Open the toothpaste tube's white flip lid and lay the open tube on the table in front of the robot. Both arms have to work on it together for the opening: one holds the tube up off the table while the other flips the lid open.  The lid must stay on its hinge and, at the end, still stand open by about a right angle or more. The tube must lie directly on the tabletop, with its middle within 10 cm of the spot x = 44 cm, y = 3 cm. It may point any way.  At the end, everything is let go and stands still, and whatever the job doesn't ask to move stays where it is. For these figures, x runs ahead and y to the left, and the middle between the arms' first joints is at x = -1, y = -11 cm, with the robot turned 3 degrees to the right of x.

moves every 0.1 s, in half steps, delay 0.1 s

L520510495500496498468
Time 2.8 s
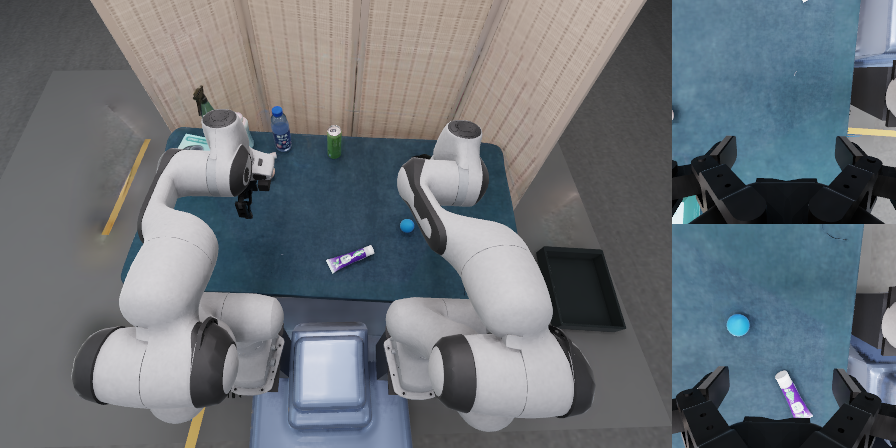C562 R568730377499600496494496400085e564643262 L443727382500600499494499400085e438643264

L541522488502492496468
L561532483502490494472
L563534483502490494482
L563534485502490494492
L542524490502492496500
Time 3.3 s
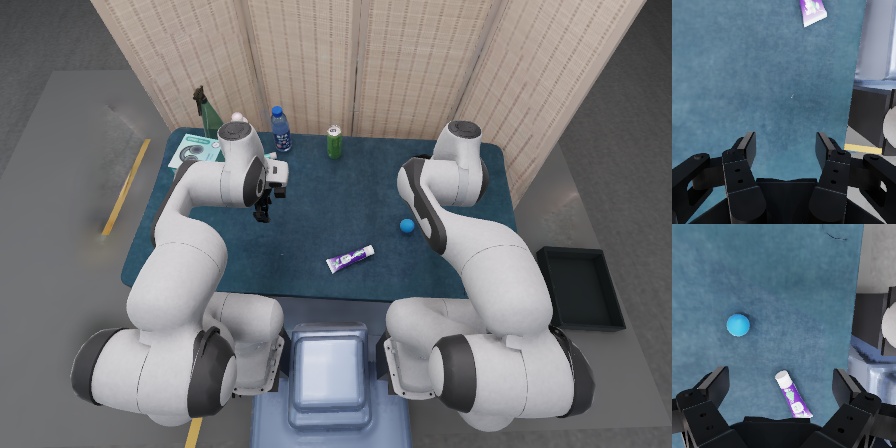C562 R568730377499600496494496400085e564643262 L457734379505600499503499400052e438644263

L543524488502492496500
L549524486502490494500
L567536481502490494500
L543526488502492496500
L540524492502492496500
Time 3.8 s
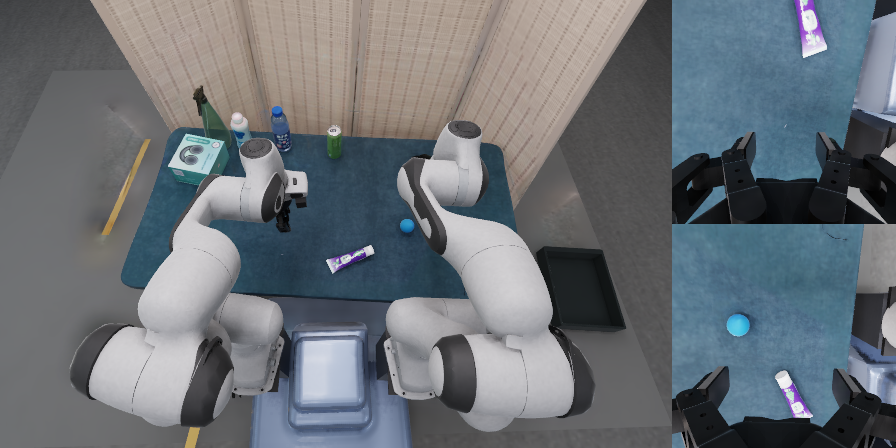C562 R568730377499600496494496400085e564643262 L469741375509600501510500401053e437644263

L548530490502490494500
L565544483502490494500
L543530488502492496500
L538528492500492496500
L546534490500490494500
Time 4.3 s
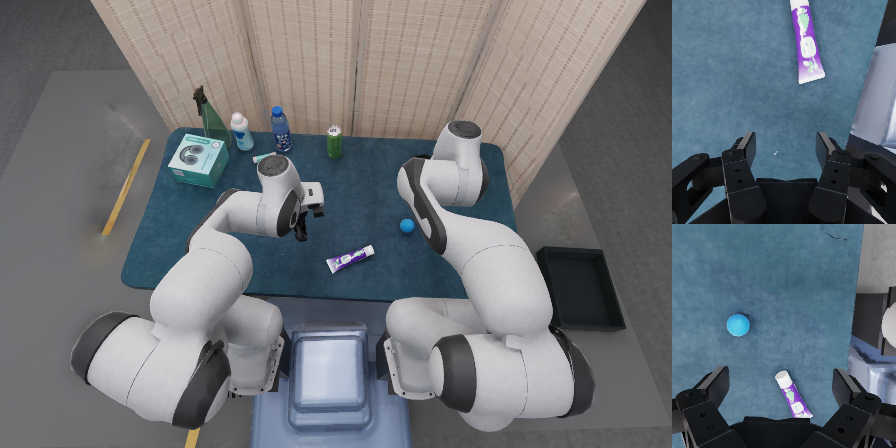C562 R568730377499600496494496400085e564643262 L480748372513599503518501402053e437643265

L561550485502490494500
L542534490502492496500
L536532492502492496500
L540540492502490494500
L555558485502490492500
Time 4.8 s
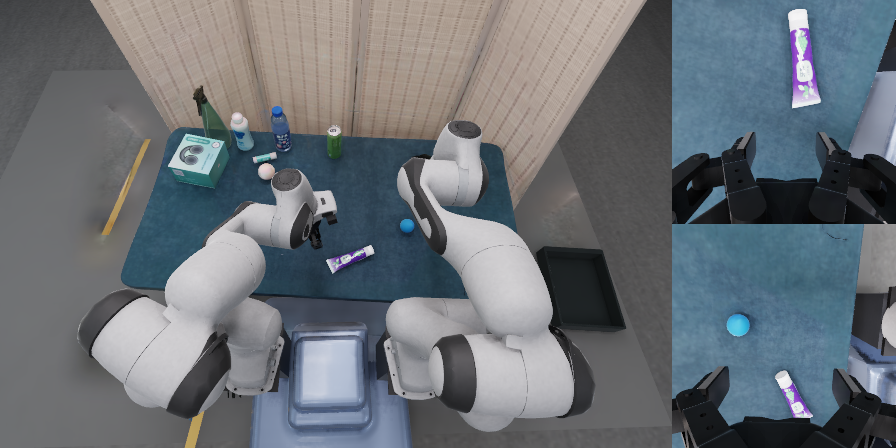C562 R568730377499600496494496400085e564643262 L492758369518598506526501404053e438640272

L538540490500494496500
L530534495502492496500e524490537
L532536494502490496500e526490541
L534548490502492494500
L528540495500494496500
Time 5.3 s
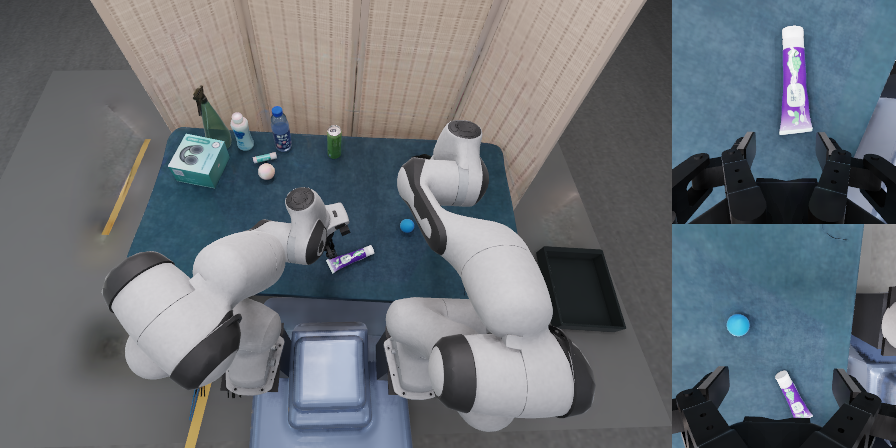C562 R568730377499600496494496400085e564643262 L501769366521597508533500406053e443637283

L522524497500496496500
L518518495500496498500
L514518495
L510518498502496498500
L510514500
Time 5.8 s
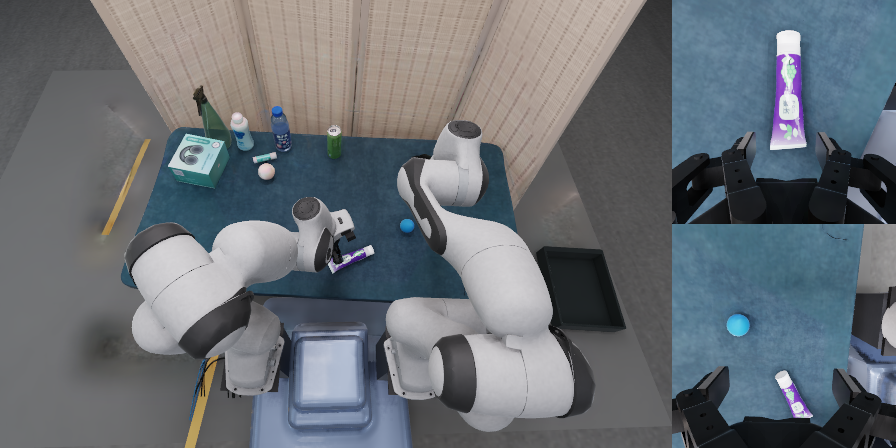C562 R568730377499600496494496400085e564643262 L505774366523597509537500407053e446636292

L510512498
L510512498500498498500
L510514500
L506510498
L502504500
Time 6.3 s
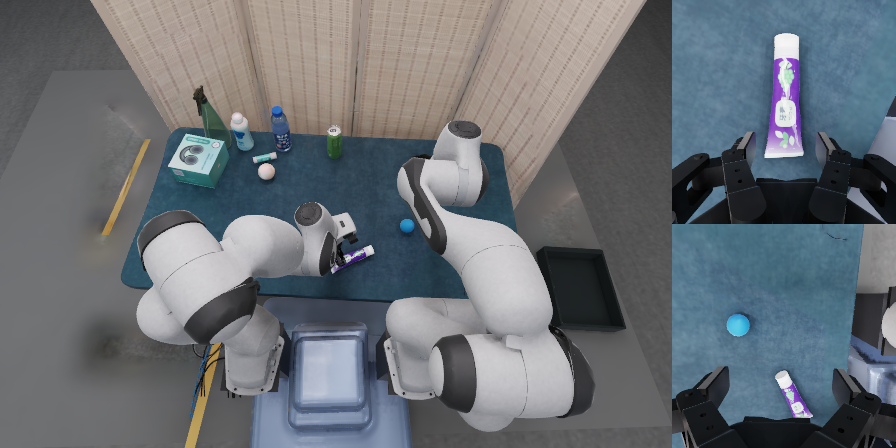C562 R568730377499600496494496400085e564643262 L507777365524597510538500407053e449635298

hold
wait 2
L524516509
L549532520
L563546527
L553552525
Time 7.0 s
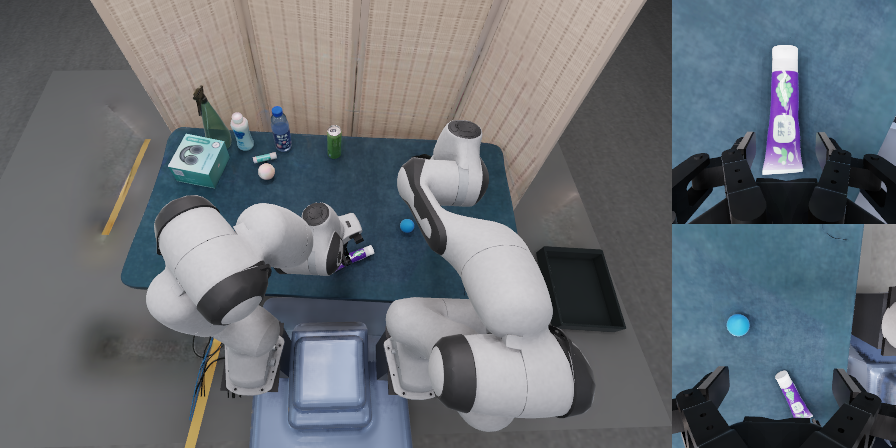C562 R568730377499600496494496400085e564643262 L515782368524597510538500407053e455637308

L543552520
L541556516
R494504504500500502468 L533556512
R486506511500500506468 L521554511
R477512521500498510471 L508532506
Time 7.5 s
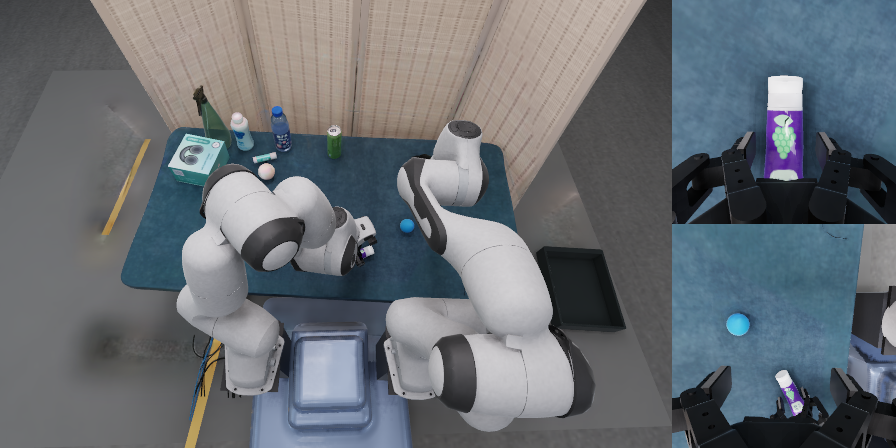C562 R567731377497600496494496400072e564642263 L523796372524597510538500407053e465644328

R471514527501496514480 L506512502
R469516530503498514490 L502496500500500498460
R469514528503498514500 L500500498500500500460
R469514526503498514500 L498502500500500500460
R469514526501498514500 L502502500500500500461
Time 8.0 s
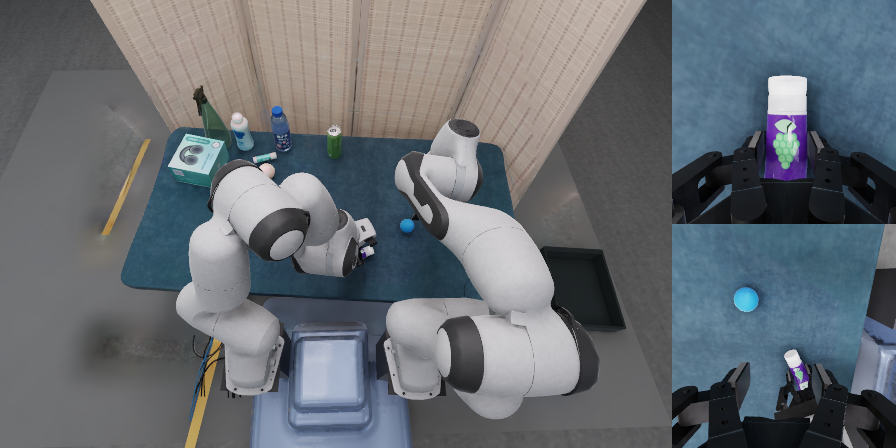C562 R559735384485599497497497400052e566639270 L523798372524597510538500407030e466647332

R469514526501498514500 L502502498498500500470
R465514524501496514500 L500504500498500500471
R463512522503496514500 L500482500500500500471
R463512520503498514500 L500460500500500500471
R467510516503498514500 L498432504500506500490
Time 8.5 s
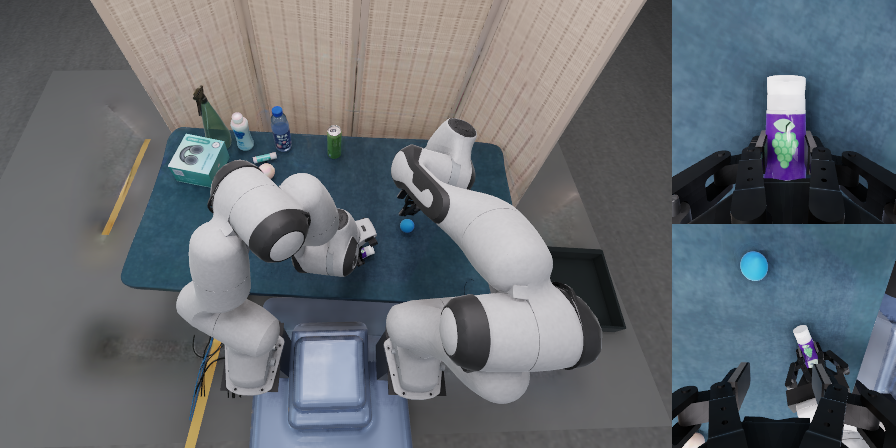C562 R550738389473596498500498400052e568637277 L524795373524597510538500407029e465645328

R473510511501498512500 L496422504500512500490
R476508509500500510500 L492430508500512500490
R474506507500498508500 L491436514500514500490
R472506507502498510500 L491434516498516500490
R472506507502498510500 L489432523498514500490
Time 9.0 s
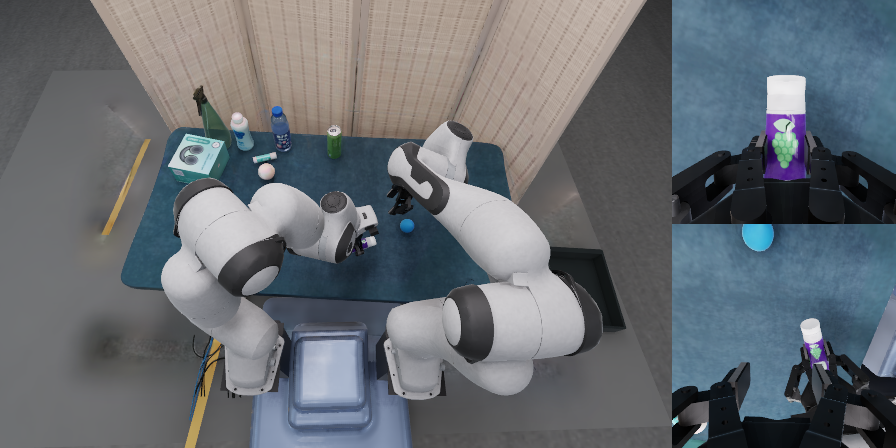C562 R543740391465594498501498400052e569637280 L523777375525597507526500403029e455638313

R476506505502500508500 L487434529500514500490
R478506503500500506500 L489438529500516500490
R478504503500498508500 L487440531500514500490
R484506503500498506500 L486442533500514500490
R488504503 L487452529500512502490
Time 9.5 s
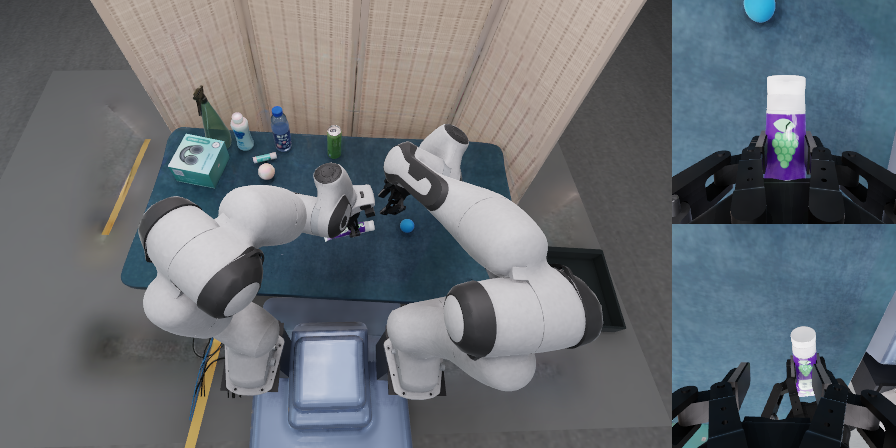C562 R538741391459591498502499400052e570636282 L519761383526596504513500401029e448635304

R490502502500500504500 L489462523498510500490
R490502500 L493466520500508500490
R494502502 L495472514500508500490
R496502502 L494478510
R494502502502500502500 L496482508500504500490
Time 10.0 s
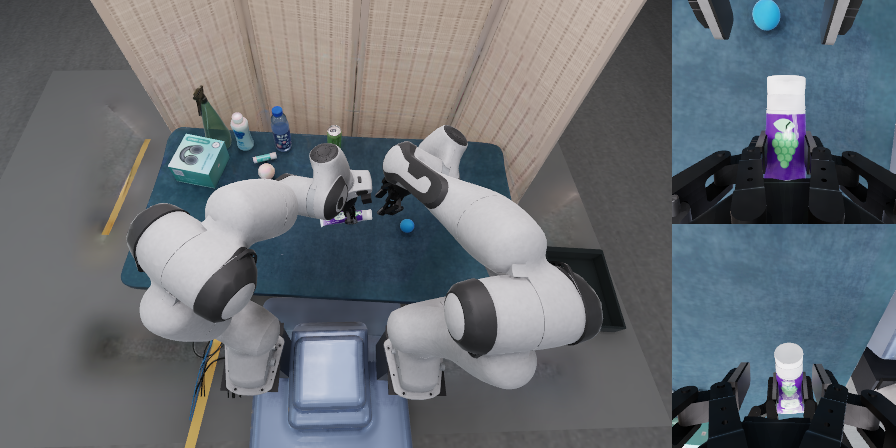C562 R536741391457590498503499400052e570636283 L518754388526597501506500400029e446635302

R496502502 L494484508
R496502500 L496484506500504500490
L496482508
R496502500 L496484508500504500490
L496486506
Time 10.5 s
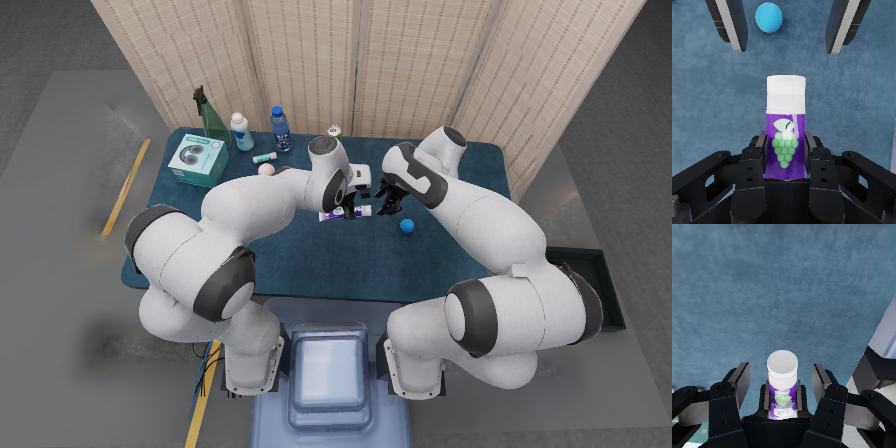C562 R535741391457590498503500400052e570636283 L517751390525597501503500400029e445635302

L498492500
L498494498
L500496498
L500496498
L500496498
L500496498
hold
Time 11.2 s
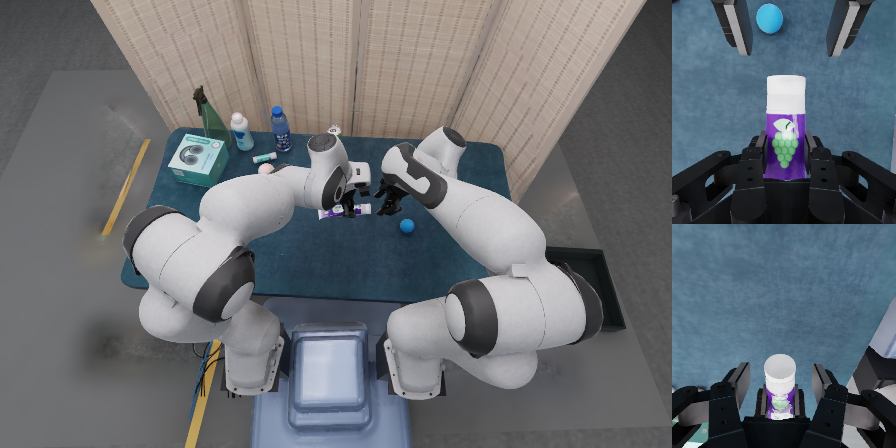C562 R535742391457590499503500400052e570636283 L517750391525597501503500400029e445635302

hold
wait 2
R490516500
R482532501
R480540501
R484532503500498502500
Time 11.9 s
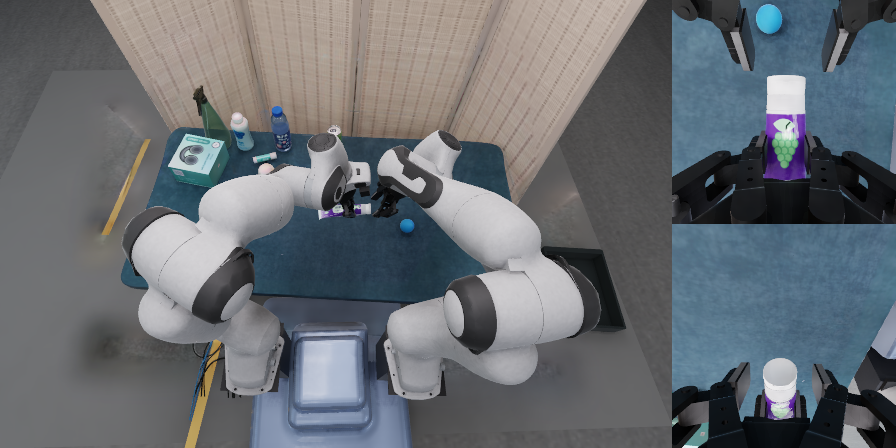C562 R532747391457590499502499400052e570636285 L517750390526597501503500400029e445635301

R490516502
R492512500
R498508500502500500460
R500504500502500500460
R500502500500500500460
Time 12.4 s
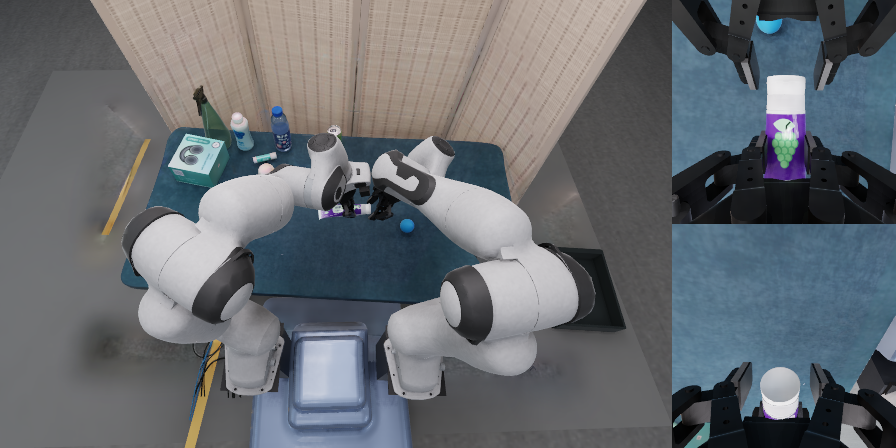C562 R531750391456590499503500400039e569635289 L517750390526597501503500400029e445635301

R498498500500498500461
R498500500500498500469
R498500500500500500470
R500502500498498508470 L500504502500502490490
R500502500499498516490 L500506502499502482490
